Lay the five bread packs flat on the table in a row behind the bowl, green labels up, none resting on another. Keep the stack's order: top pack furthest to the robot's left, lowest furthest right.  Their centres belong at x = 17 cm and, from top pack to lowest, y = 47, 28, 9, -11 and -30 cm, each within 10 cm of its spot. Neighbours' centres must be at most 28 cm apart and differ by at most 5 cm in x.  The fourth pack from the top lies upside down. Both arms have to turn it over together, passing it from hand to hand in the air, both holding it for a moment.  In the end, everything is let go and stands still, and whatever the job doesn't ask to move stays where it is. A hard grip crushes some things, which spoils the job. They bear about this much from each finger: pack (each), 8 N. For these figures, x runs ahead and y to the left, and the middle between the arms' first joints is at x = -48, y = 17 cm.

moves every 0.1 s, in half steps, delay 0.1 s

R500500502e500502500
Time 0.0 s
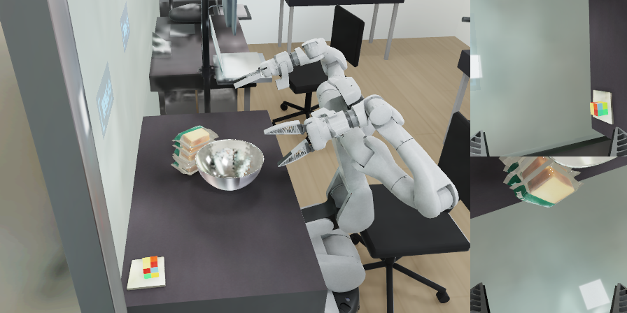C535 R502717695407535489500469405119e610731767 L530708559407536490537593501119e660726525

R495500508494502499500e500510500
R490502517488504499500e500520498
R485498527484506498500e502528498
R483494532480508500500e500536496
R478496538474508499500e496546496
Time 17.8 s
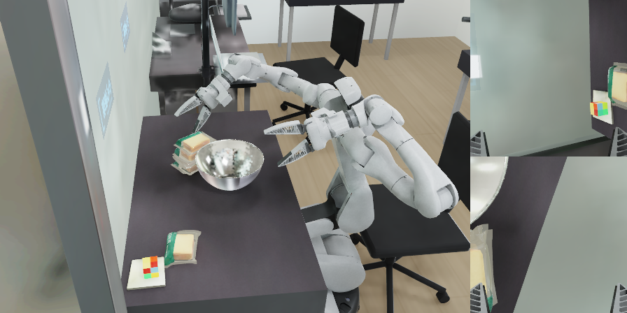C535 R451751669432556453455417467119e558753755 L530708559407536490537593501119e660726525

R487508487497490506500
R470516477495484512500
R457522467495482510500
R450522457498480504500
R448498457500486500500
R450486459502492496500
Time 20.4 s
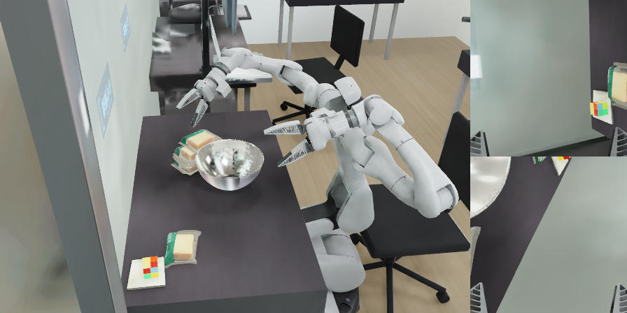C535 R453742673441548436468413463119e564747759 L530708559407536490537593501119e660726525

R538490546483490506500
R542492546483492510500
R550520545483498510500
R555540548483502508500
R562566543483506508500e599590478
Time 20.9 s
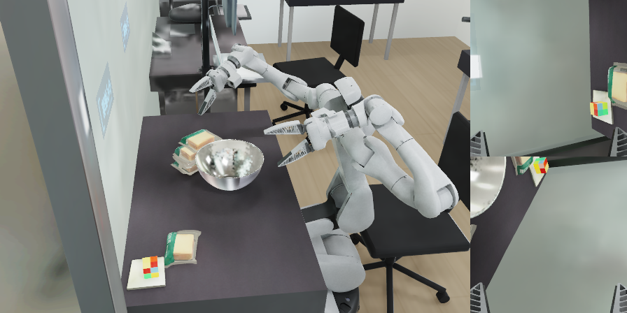C535 R463736686440532427481405474119e572765754 L530708559407536490537593501119e660726525

R560574540485510509500e615584472
R561598532487510505500
R557594530487512507500
R550588523487512507500
R540588518489512507500
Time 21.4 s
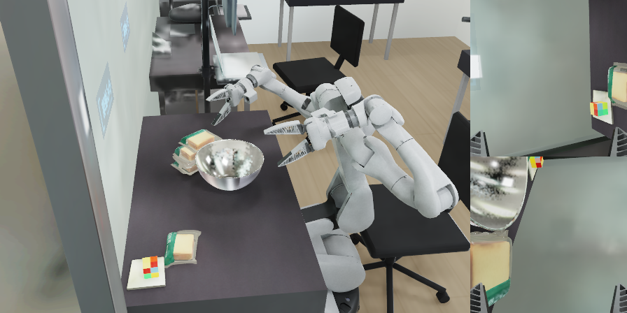C535 R477754695431518430489402486119e595787743 L530708559407536490537593501119e660726525

R523576508493510505500
R510564499496506502500e533528449
R491548485e507518467
R476538477
R465520470
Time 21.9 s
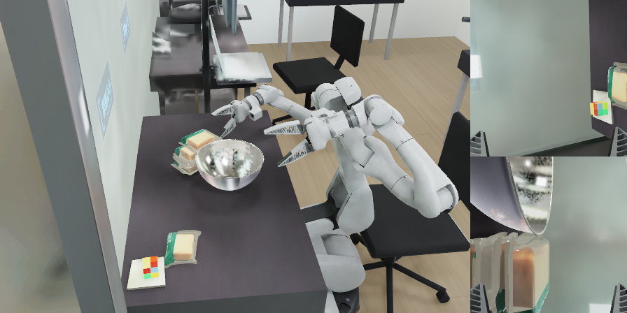C535 R480771694427514433490401490119e604797729 L530708559407536490537593501119e660726525

R461508466
R465498472
R470494477
R483496488
R492496497
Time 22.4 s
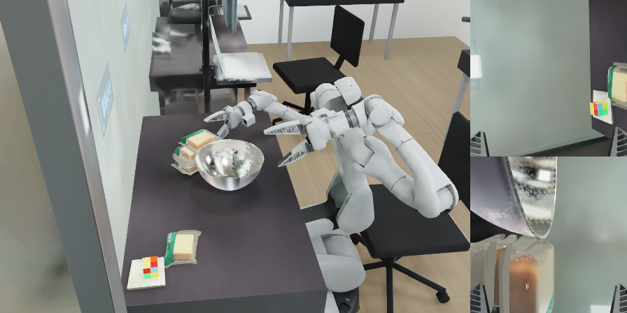C535 R472773687427514433490401490119e599799725 L530708559407536490537593501119e660726525

hold
hold
hold
hold
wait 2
R500502500500500500460
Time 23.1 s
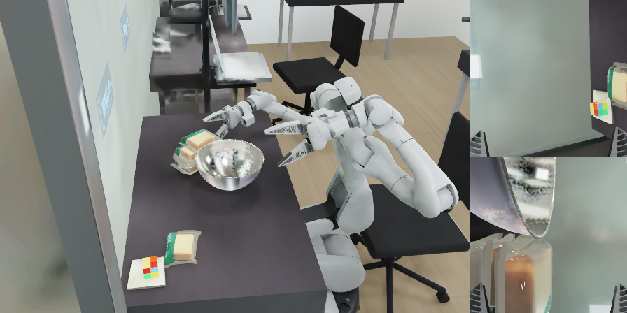C535 R472773687427513433491401491119e598799724 L530708559407536490537593501119e660726525

R500504500500500500460
R500508500500500500460
R500514500500500500460
R500516500500500500467
R500518500500500500491
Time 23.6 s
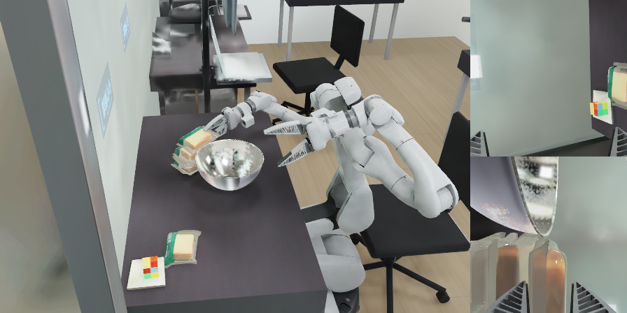C535 R471775687426513434490401491036e598800724 L530708559407536490537593501119e660726525

R500514500
R500510498
R495488506
R489468513
R478450520
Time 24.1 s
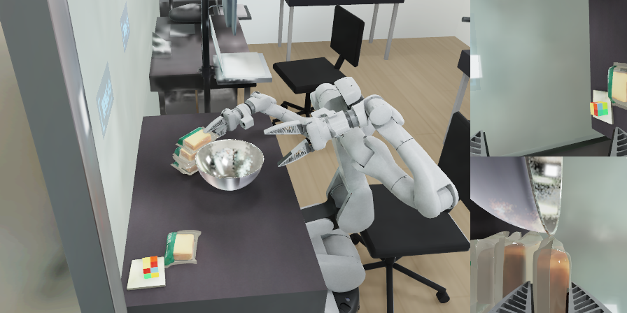C535 R470775688426513434490401491032e596799724 L530708559407536490537593501119e660726525

R472442521500498500500
R451436509502492498500
R430434497504486498500
R423446464506478499500
R426458436508474499500
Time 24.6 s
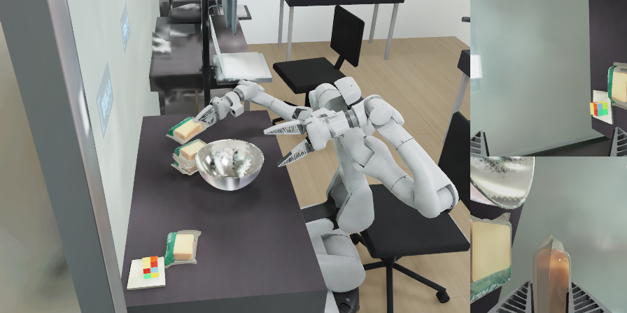C535 R459763687433516428488401489032e580791734 L530708559407536490537593501119e660726525

R442472416508472501500
R456478403506472503500
R467488392506472503500
R473492387508472501500
R482498382510472501500
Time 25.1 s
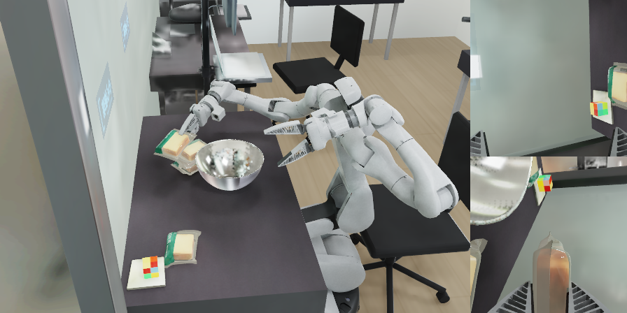C535 R447765661454524414488403479032e553780732 L530708559407536490537593501119e660726525

R484500380510472501500
R490506376512474499500
R495508375514474499500e424446438
R503512374518474498500e426436436
R500508381522476498500
